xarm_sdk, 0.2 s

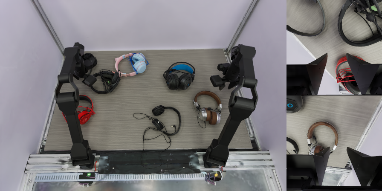R 352 -414 139, -12 0 -99, 16 -99 -2, 45. L 442 388 93, 2 19 -98, -54 -82 -18, 51. Camera -171 9 960, 51 2 -86, 0 -100 -2
right.set_servo_cartesian([352.3, -413.9, 139.3, -178.8, 6.5, 9.4])
right.set_gripper_position(446)
left.set_servo_cartesian([442.4, 388.3, 93.3, -169.9, 4.8, -32.4])
left.set_gripper_position(503)

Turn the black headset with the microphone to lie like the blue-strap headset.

right.set_servo_cartesian([352.4, -413.9, 139.4, -178.8, 6.5, 9.4])
right.set_gripper_position(445)
left.set_servo_cartesian([469.2, 356.1, 101.1, -163.8, -1.6, -24.8])
left.set_gripper_position(500)
